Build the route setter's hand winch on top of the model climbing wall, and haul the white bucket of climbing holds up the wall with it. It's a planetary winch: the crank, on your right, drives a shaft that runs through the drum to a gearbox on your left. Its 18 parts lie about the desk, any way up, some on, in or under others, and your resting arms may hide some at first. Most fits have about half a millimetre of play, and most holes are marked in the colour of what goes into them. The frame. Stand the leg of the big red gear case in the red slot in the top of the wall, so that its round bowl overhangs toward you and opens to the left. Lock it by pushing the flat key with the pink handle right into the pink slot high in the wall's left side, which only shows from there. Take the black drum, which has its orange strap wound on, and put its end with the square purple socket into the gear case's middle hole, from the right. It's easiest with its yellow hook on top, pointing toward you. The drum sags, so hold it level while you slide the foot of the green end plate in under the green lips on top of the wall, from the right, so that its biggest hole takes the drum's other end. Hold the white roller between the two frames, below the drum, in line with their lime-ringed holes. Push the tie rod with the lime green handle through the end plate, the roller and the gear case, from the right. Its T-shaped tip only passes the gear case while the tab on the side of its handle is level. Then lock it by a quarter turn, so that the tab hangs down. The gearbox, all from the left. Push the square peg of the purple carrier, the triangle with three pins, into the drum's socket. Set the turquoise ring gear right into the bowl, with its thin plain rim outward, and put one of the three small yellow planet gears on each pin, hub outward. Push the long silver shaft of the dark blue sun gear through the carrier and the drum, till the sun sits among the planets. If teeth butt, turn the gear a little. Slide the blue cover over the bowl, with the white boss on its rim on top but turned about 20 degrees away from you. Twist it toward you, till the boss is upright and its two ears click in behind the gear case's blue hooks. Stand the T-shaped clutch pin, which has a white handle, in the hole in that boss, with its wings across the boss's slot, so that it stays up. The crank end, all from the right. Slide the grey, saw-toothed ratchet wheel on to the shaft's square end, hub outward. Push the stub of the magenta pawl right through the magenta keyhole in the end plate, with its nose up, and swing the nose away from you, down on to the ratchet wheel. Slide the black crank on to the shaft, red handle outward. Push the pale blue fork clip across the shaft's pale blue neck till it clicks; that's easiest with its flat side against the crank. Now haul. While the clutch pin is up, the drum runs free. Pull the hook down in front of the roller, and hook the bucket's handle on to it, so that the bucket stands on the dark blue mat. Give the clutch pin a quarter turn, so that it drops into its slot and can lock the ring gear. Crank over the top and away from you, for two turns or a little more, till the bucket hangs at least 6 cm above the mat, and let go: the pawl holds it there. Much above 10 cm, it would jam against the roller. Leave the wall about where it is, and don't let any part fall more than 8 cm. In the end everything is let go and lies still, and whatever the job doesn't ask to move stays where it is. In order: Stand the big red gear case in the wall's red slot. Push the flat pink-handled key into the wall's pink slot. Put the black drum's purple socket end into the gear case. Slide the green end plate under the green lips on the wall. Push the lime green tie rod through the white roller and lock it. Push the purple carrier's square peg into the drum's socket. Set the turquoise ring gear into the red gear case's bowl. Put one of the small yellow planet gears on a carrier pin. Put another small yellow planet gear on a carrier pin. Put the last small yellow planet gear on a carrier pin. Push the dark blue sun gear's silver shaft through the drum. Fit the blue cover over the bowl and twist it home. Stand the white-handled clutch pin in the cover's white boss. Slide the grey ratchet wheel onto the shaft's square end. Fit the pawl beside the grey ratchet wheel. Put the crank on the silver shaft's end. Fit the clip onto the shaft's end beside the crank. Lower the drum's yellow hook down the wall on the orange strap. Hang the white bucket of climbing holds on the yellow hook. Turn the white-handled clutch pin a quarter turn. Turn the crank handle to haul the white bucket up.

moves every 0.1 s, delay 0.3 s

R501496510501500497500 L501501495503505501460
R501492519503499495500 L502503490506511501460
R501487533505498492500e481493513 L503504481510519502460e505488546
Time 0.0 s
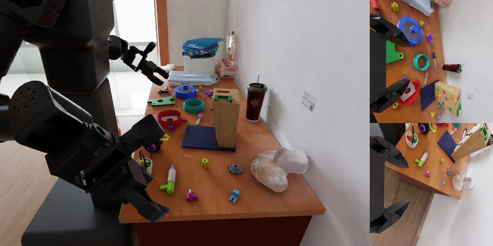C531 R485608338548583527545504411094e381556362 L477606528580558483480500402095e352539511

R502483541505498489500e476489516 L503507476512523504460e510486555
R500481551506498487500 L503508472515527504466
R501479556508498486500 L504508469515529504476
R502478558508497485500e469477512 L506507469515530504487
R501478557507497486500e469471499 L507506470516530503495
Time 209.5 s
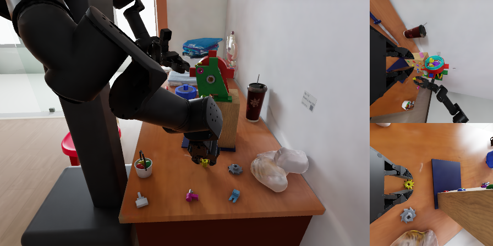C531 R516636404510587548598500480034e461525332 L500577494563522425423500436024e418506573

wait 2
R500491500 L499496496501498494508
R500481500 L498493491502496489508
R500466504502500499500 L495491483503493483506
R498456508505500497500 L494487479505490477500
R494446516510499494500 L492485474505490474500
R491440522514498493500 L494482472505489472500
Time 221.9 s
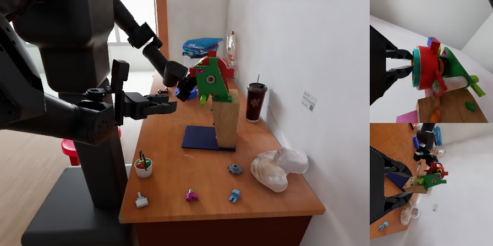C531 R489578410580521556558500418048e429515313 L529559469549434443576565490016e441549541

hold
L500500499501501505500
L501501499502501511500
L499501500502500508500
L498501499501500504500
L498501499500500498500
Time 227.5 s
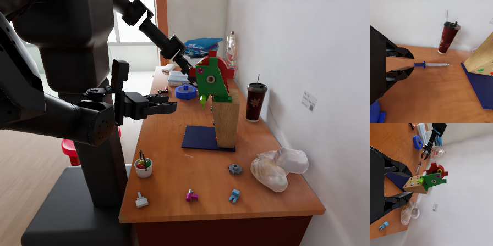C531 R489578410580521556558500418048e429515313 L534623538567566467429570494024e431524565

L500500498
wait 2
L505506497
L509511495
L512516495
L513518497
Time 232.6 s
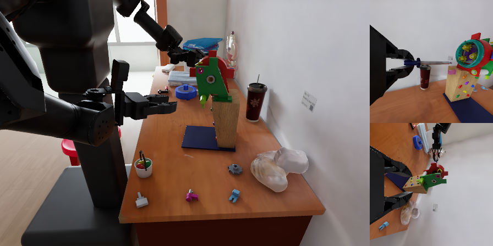C531 R489578410580521556557500418048e429515313 L536577519584511447488599501016e424515570

L498489496499502494490e505498500
L501496499e504496500
L502495500
L502495501
L501496501
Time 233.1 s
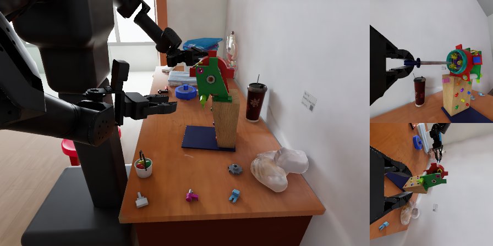C531 R489578410580521556557500418048e429515313 L533569514580493440509600500016e425516570

L501496501
L501497501
L501498500
hold
hold
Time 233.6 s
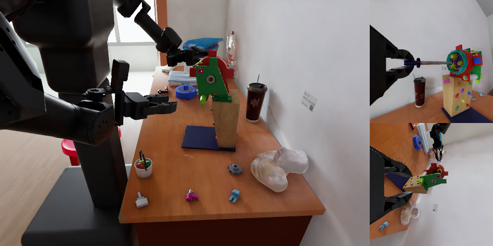C531 R489578410580521556557500418048e429515313 L533568514580492440510600500016e426515570

hold
L499499494500500501490
L498499488500500503490
L497500482500500504490
L497500479501499505490
L497500482501500504490
L496500486500501503490
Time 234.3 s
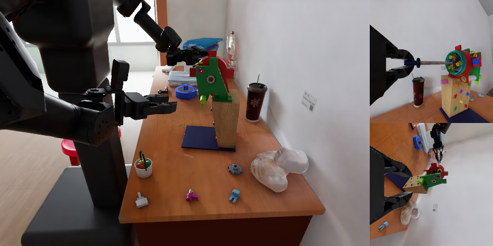C531 R489578410580521556557500418048e429515313 L533568511580494440507600499016e425514570

L498501494
L499501498
hold
hold
L500501496
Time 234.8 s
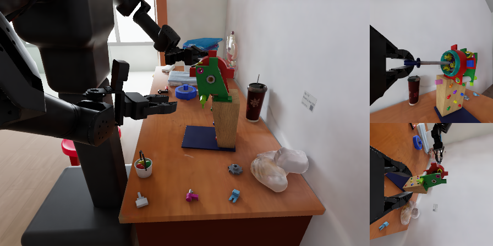C531 R489578410580521556557500418048e429515313 L532568504580498440502600500016e424514570

L499501492
L497501488
L497502486
L497502487
L497502489500500501490
L497502494
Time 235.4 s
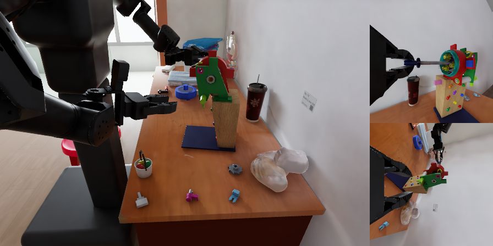C531 R489578410580521556557500418048e429515313 L532567502580499441502600500016e425514570

L498501496
L499502498
L499502498
L499501498
L499501498
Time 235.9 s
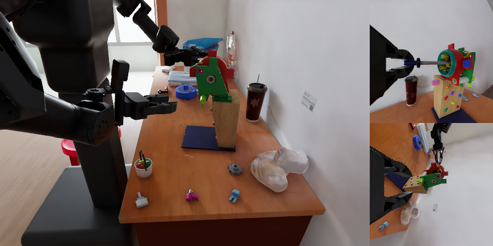C531 R489578410580521556557500418048e429515313 L531568499581499441502600501016e425514570

L499501498
L499501499
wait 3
L499500494
L498500487
L497500482
L497501481500501499490
L497501484
L498501487
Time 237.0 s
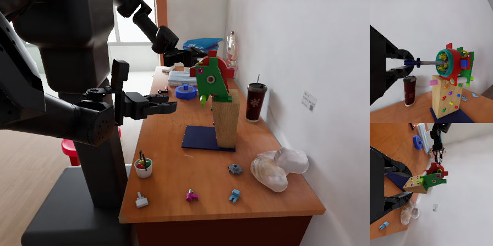C531 R489578410580521556557500418048e429515313 L531568495581499441501600501016e425516569

L499500493
L499500497
hold
hold
hold
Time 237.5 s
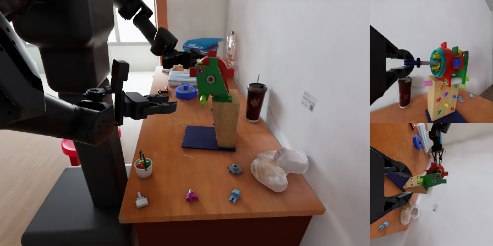C531 R489578410580521556557500418048e429515313 L530568489580498440502600500016e427518569

L499500494
L498500487499500499490
L497500482
L496500481500499499490
L497500481
L496500480499500499490
L497500484
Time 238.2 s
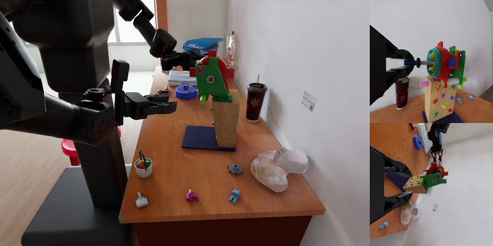C531 R489578410580521556557500418048e429515313 L529568483581497441504600501016e428520567

L498500486
L499500492
L499500497
hold
hold
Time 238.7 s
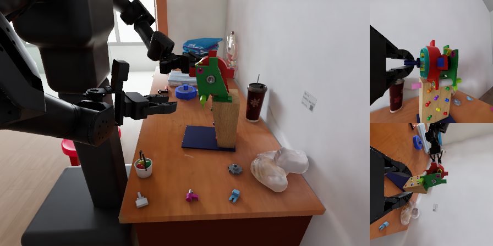C531 R489578410580521556557500418048e429515313 L528568476581496441505600500016e429524565

L499500495
L499500491
L498500487
L498500486
L498500488
L498500490
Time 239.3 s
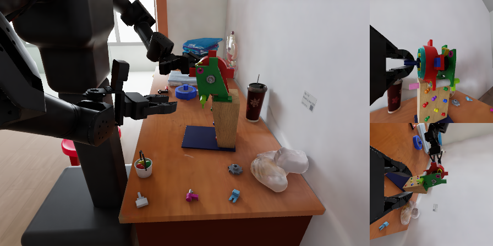C531 R489578410580521556557500418048e429515313 L528568474581496441505600500016e430525565

L499500494
L499500498
hold
hold
L500500498
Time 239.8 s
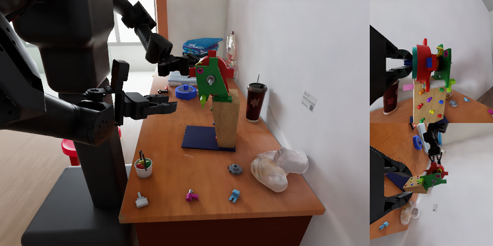C531 R489578410580521556557500418048e429515313 L527568469581496441505600500016e431528563

L499500497
L499500497
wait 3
L500500499500500500516
L500500499500500500516
L500500500500500500514
L501500501500500500506
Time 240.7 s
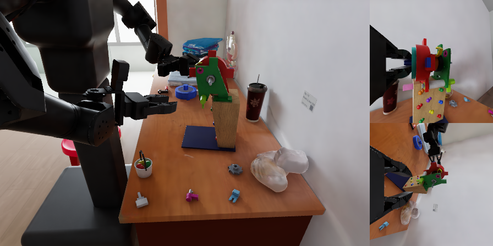C531 R489578410580521556557500418048e429515313 L527568469581496441505600500016e431528563

hold
hold
hold
hold
hold
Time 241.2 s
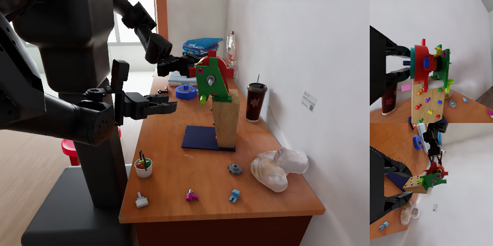C531 R489578410580521556557500418048e429515313 L527568468580496441505600500030e431527563

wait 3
L496500509
L493500518
L488506531505497502500
L483511539509495504500
L479521548516490508500
L478528553523486512500
L477530551525485513500
L478529549525485513500
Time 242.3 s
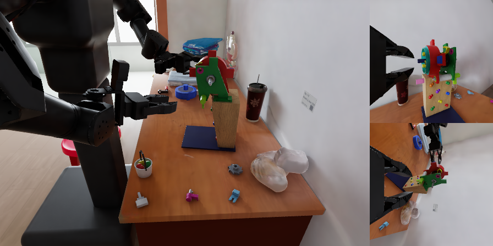C531 R489578410580521556557500418048e429515313 L522571483584504446501599510030e425520568

L478530548525484514500
L478530549526484514500
L478531548525484514500
L478532547525484513500
L479532548526484513500
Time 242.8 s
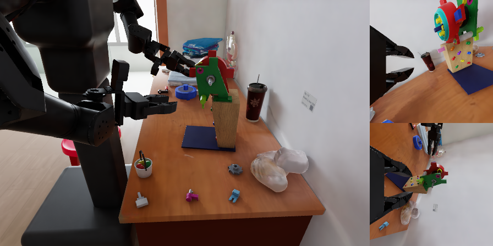C531 R489578410580521556557500418048e429515313 L512586511589543484470581551030e417512572

L479532549526484513500
L481530549526484512500
L482530550526484512500e523522488
L484526545524486511500e523519487
L488521540522488510500
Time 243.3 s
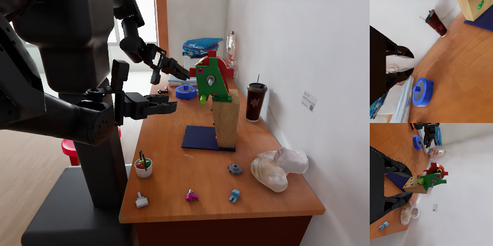C531 R489578410580521556557500418048e429515313 L501601538573559536436539566030e420520569

L491517529516491507500
L494512520511494505500
L496506509506497503500
L499502502
hold
